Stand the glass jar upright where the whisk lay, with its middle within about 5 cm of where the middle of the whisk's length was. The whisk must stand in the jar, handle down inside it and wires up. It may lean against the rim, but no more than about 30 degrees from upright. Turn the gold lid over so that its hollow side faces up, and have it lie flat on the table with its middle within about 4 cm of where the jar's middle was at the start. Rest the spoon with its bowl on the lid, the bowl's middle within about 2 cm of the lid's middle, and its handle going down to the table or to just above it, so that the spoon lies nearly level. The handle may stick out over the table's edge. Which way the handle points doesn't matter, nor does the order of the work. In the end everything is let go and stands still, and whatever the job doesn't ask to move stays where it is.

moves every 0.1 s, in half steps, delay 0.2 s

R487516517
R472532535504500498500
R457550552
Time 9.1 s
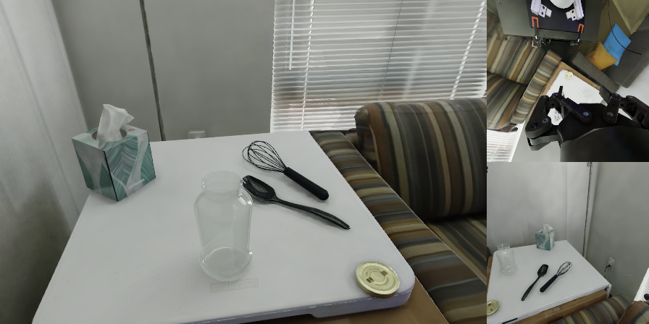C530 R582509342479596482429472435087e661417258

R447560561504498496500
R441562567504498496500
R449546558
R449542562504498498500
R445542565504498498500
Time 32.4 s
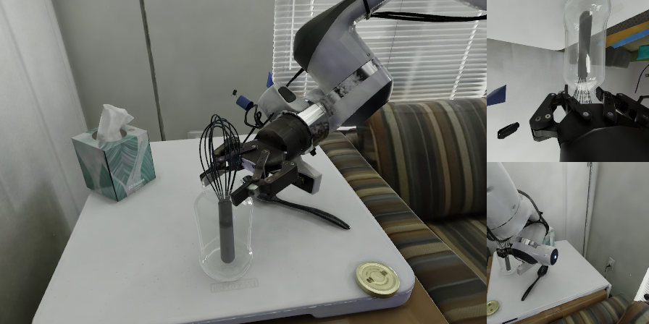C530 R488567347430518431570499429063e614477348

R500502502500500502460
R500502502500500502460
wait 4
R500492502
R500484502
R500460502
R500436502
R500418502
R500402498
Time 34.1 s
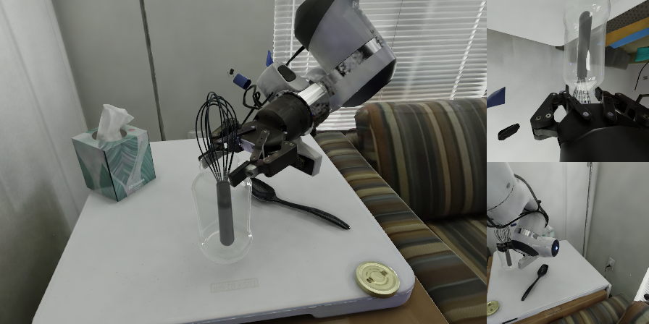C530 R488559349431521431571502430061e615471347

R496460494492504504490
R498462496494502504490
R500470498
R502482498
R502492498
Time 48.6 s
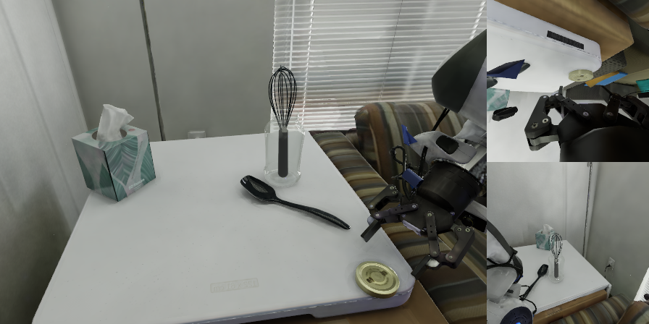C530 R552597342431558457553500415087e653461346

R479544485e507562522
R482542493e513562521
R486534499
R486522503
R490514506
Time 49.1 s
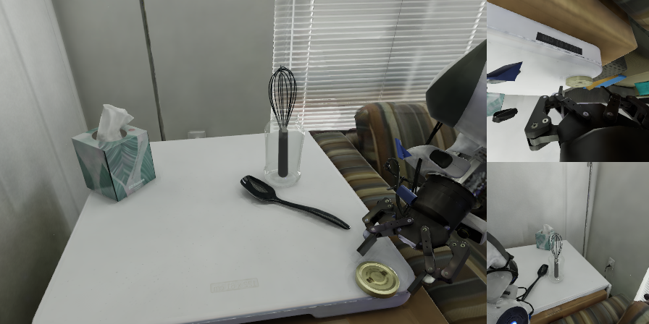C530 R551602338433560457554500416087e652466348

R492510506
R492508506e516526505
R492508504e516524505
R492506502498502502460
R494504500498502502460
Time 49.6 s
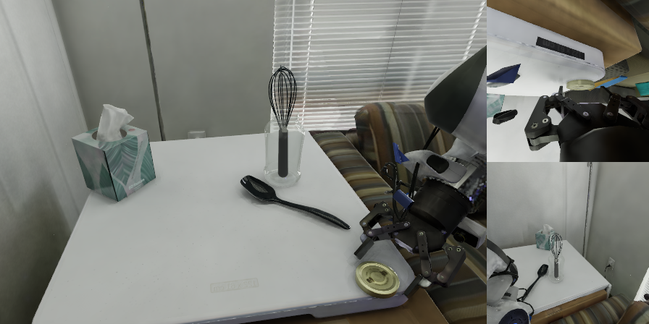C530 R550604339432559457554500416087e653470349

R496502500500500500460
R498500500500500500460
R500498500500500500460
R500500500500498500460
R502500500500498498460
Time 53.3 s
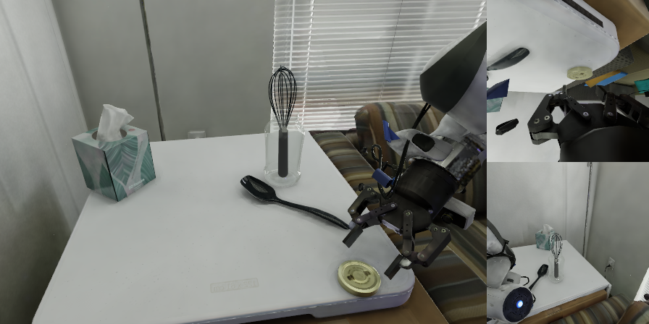C530 R544596340433559455555499417078e652465348

R492536502
R492536502
R492536500
R492538500
R494534500
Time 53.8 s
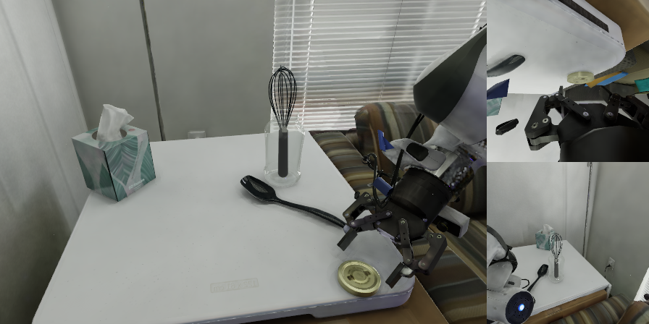C530 R543600340433558454555498417087e651469350

R496532502504498502500
R496528502506498502500
R498526502506496502500
R498524502506496502500
R498522502506496502500
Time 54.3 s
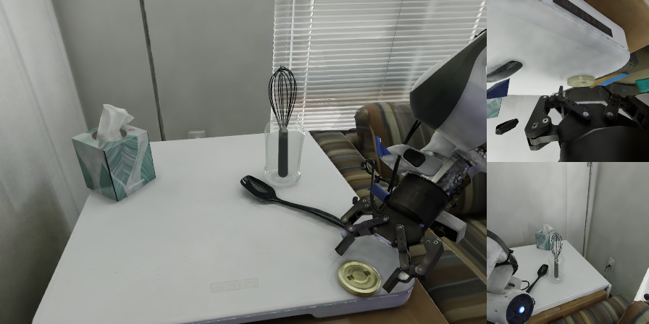C530 R542602339433558454555498417087e650471351

R498520502506498502500
R498520500
R498518500
R498512500
R498506502
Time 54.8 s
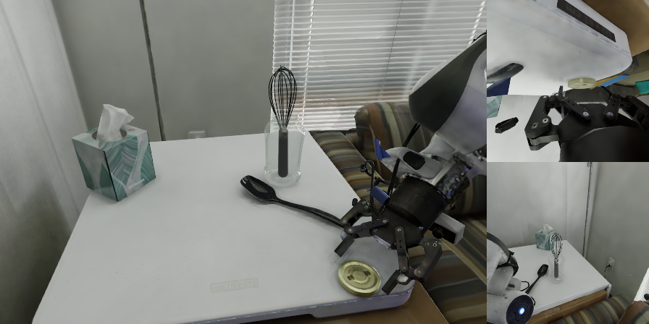C530 R542603339433558454556499417087e650473351

hold
hold
hold
hold
hold
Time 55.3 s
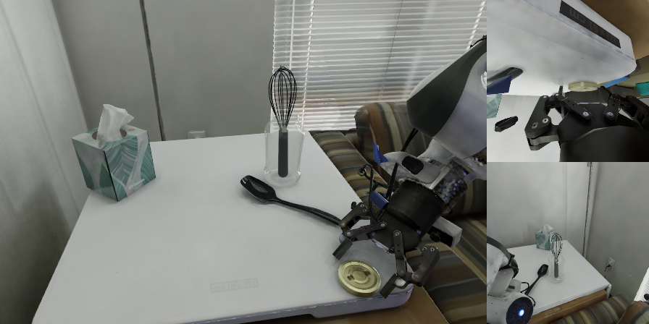C530 R542605340433558455556501417087e650475351

R502498498500498498460
R502498498500498498460
R502498498498500498460
R502498500498500498460
R504494500498500498460
R504494500498500498460
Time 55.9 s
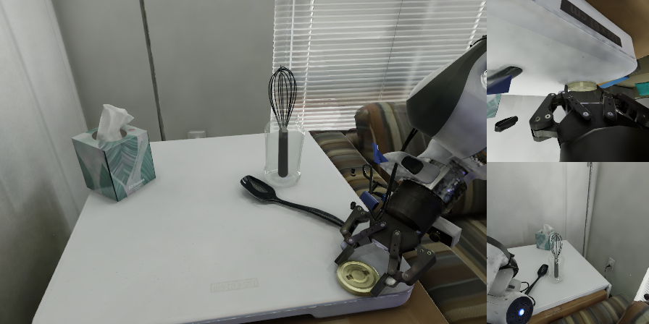C530 R541605339433558455556501417066e650474351

R504494500498500498460
R504494500
R504494500
R504494500
R504496498
R502484496
R502472494
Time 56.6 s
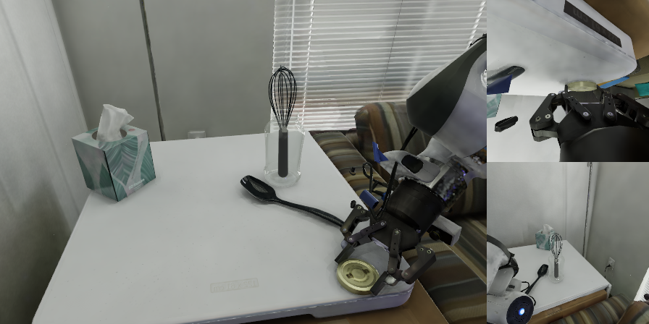C530 R542605340433559455556501417065e650474351

R502444494
R502418494
R502402494
R506400494
R512426493
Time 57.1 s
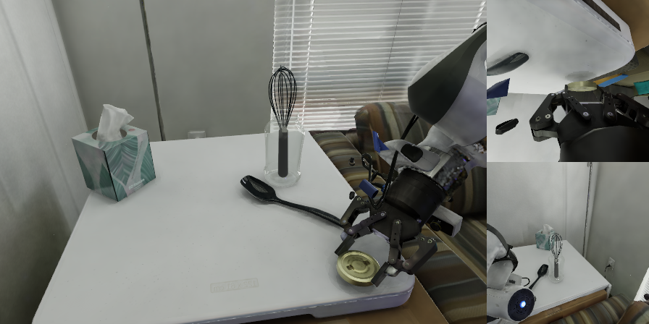C530 R541599340434559454557500418065e650469350

R514454493
R512476491
R506486492
R502490494498504504490
R500488498498504504490
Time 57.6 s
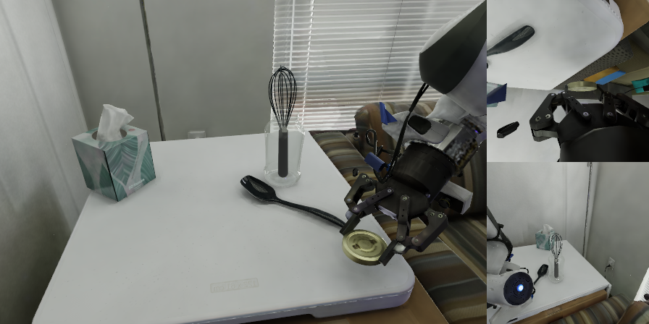C530 R542589340435560454558500418065e650459346

R500490500498504504490
R498492500
R498496500
hold
R496502500
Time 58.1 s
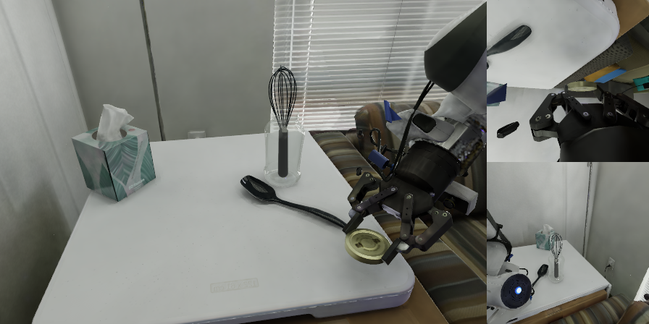C530 R542588340434559454556499417065e652459345

R496502500
R496504500
R496504500
R498504500
R498504502
R498504502
R498504504
R498502504
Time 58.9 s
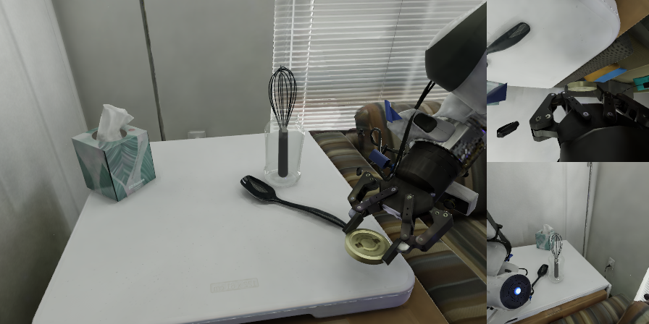C530 R542587339433559454556499417065e652459345

R500502504
R500502506
R500502506483516487490
R500502504463534474490
R500504502434556455490
R502504500415572440490
R502500500401580431490
R504494500395582427490
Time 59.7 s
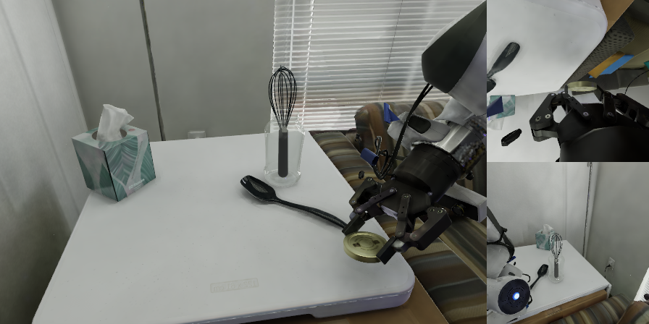C530 R541588340431557456537476410065e651458345

R506488502394584425490
R506486504392586423490
R508486504392588423490
R508486502392588423490
R508486500392588425490
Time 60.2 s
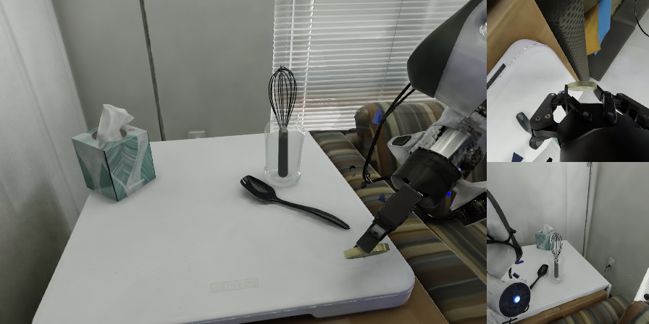C530 R541589340431557456470421446065e641454343

R506486500391588427490
R476488503413568442490
R448492507434548459490e436496489
R438494507453530474490
R424498506459524480490
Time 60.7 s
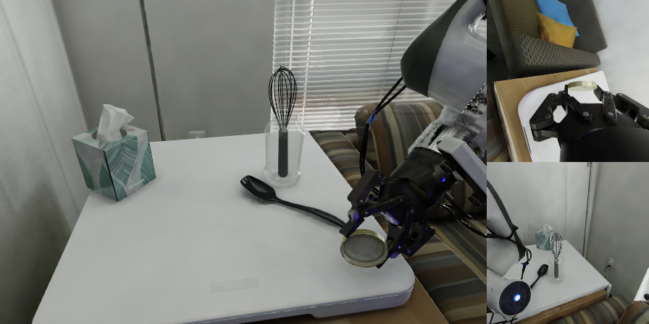C530 R539589340431557456429433524065e632450341

R416504508459522482490
R424508508463520484490
R419512510463520484490
R415514510461522484490
R423512510463520486490
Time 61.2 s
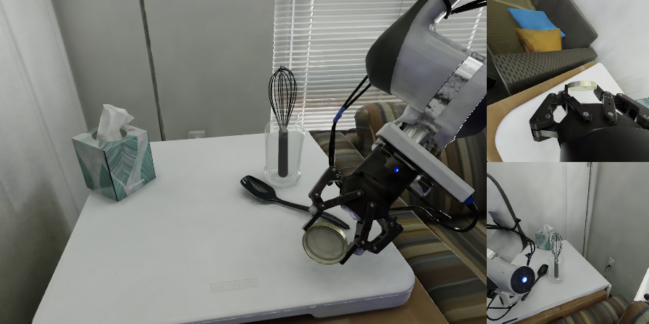C530 R525589342431555453428449547065e623453341

R417512510461520486490
R413512512459520486490
R421510512463518486490
R417512512463520486490
R411512512461520484490
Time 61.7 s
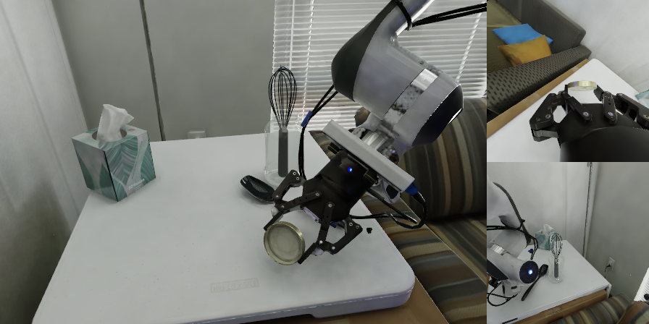C530 R510590343429551451431465564065e615460343

R421512510465518486490
R417512510463518484490
R419512510463518484490
R431510511467516486490
R443520509473514489490
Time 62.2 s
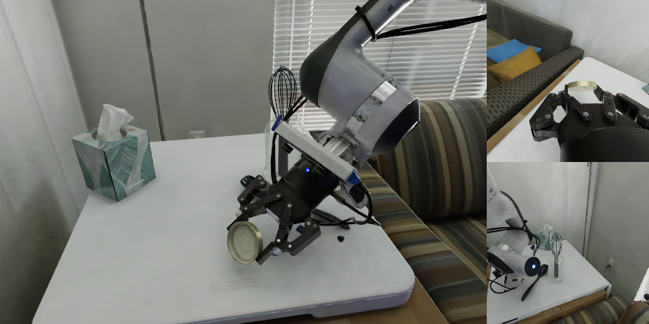C530 R496592345427547450437483576065e608468343

R456528508476510491490
R466532506478508493490
R476526505482506493490
R484524503486504495490
R490520502488502495490
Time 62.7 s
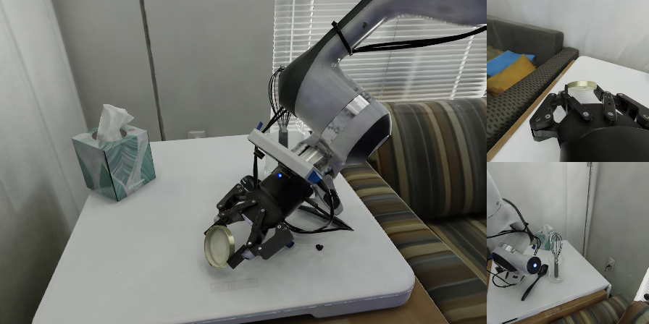C530 R487596346426545451443495582065e602476343

R494518502490502496490
R496518500490500496490
R496514500492500496490
R496514498492500496490
R496512498492498496490
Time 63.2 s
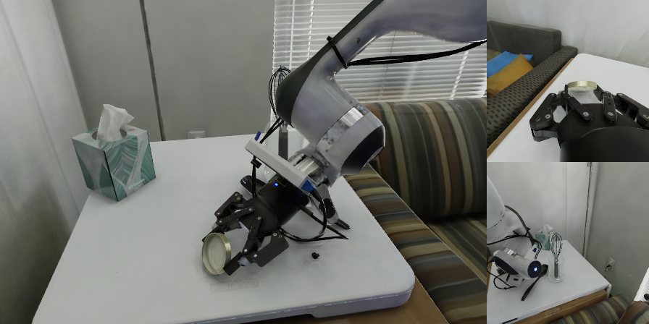C530 R485600346425544451444497583065e601480343

R496510498492498496490
R498508498492498496490
R498508496492498496490
R500510496492498496490
R500510496494498494522
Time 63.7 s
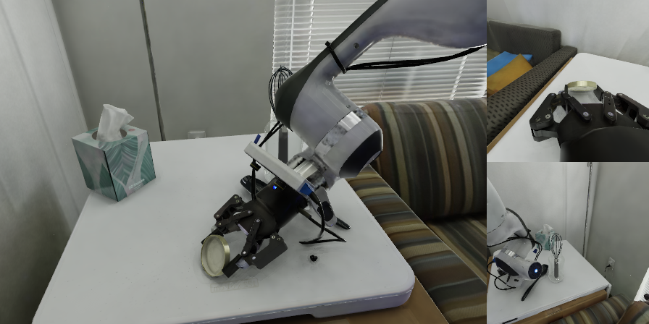C530 R485601347425544451444497583065e600482343

R500508496494498494522e484502491
R502508496494498494522
R500504496496498496516
R498498498498500498507
R500494502
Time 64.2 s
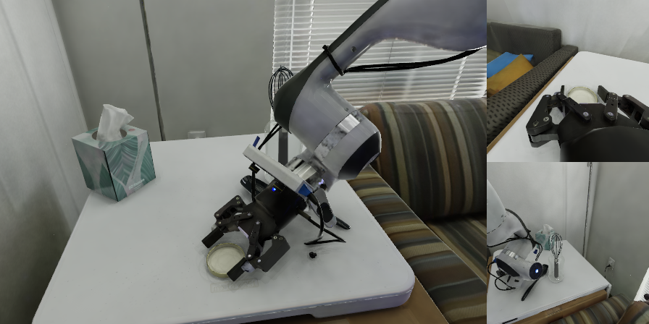C530 R485603346426544450444500583084e599483343

R502494502
R504496502
R504496500
R504496500
R504496500
R504496500
R504496500
R504496500
R502496498
R502496496
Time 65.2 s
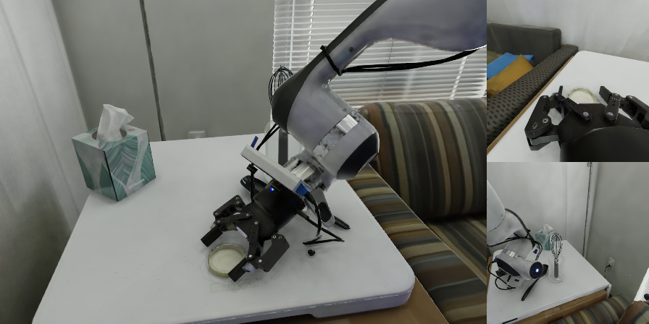C530 R485603346426544449444500583087e598483342

R502496496
R502496496
R502496496
R502498496
R502498496
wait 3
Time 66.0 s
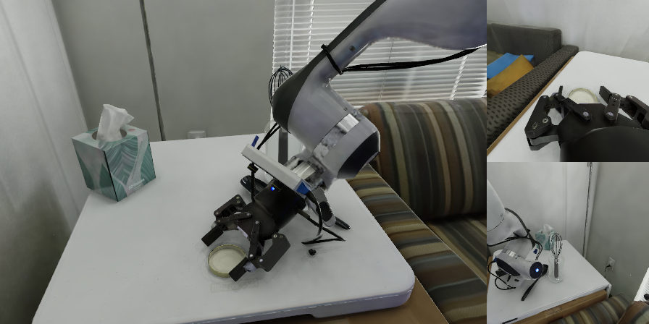C530 R485603346426544449444501583087e599482342

hold
hold
R500474504
R502446504500502498500
R521440521501514488500
R542444534499526476500
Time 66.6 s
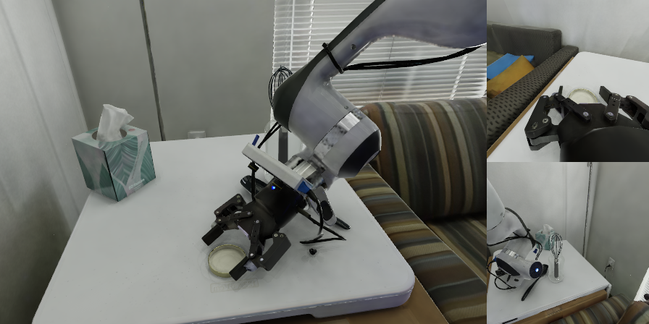C530 R485601346426544449444501583087e599480342

R560458545500536466500
R570470545498540460500
R572476544498542460485
R572480542498542460485
R570484543500544462470
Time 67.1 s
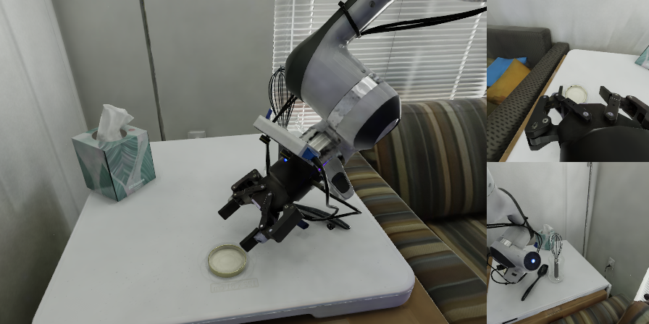C530 R492593354425554462459507591086e603467340

R570486545500546464479
R570488547500546466471
R568490547500548468478
R564492549501548472484
R562494549501550474494
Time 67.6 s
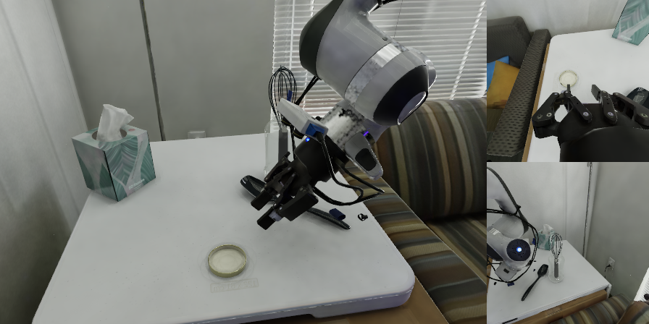C530 R505591363431570482487512598051e605455335

R560496549503550474500e483476473
R556498549503550476500e479484475
R554500549505550478500
R554502551507550480500
R545508554509546482500
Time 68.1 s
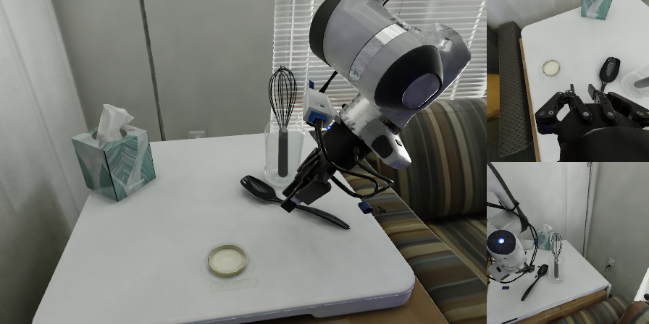C530 R519591373441581504520511597040e605450332

R533512554511540485500
R522512549511532487500
R506508536508520490500
R495512528506514492500
R489518523506510494500
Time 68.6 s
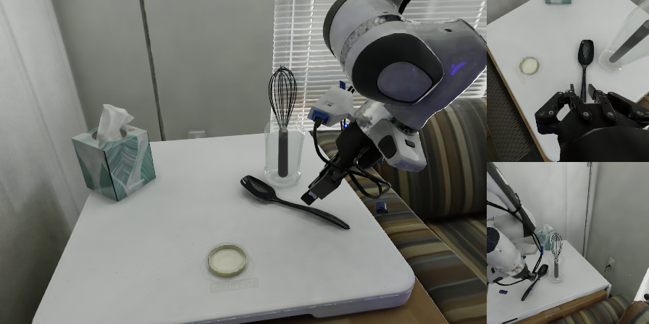C530 R530592380453586520547505588040e599449326

R489522523506508494500
R487528521504506496500
R483530519504504496500
R483534521504504496500
R483534521504504496500
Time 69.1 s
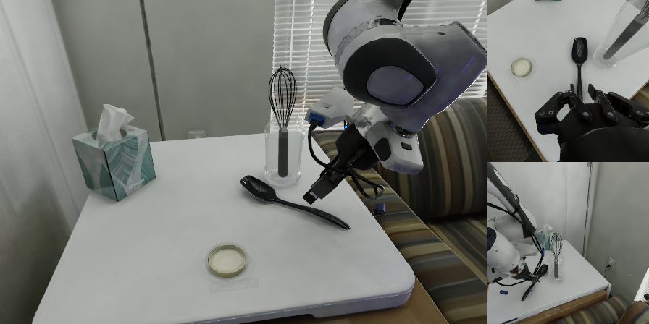C530 R532594382456587525553502585040e594450324

R481530519
R479524517
R479518515
R479514515
R481512513
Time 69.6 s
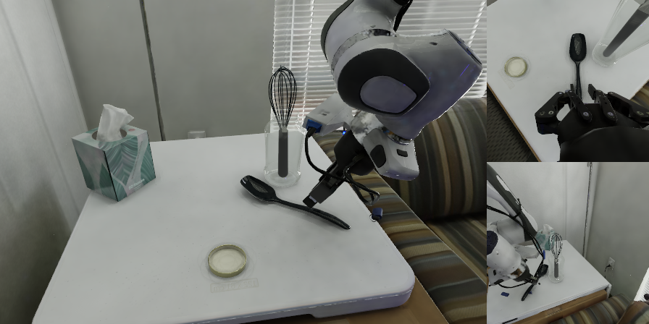C530 R532597383458587526554502584040e592452324

R481512513
R484512509
R488510505
R496506504
hold
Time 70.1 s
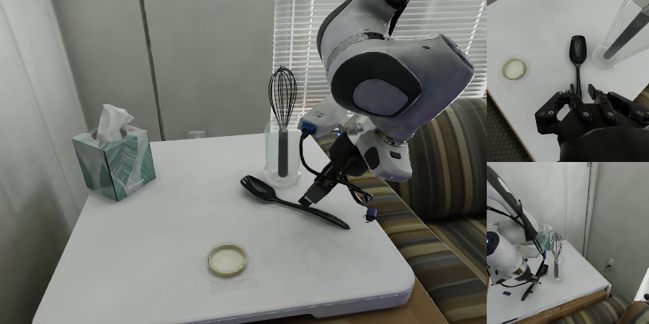C530 R530598384458587527554501584040e591454324

R504498502
R504496502
R502496500
hold
hold
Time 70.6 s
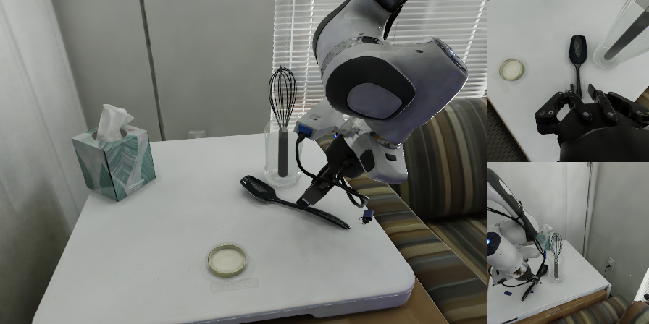C530 R530599385459587527554500584040e590455324

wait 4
R498512498
R494526500
R492534502
R488540503
R488536505
R488530507
R488520507
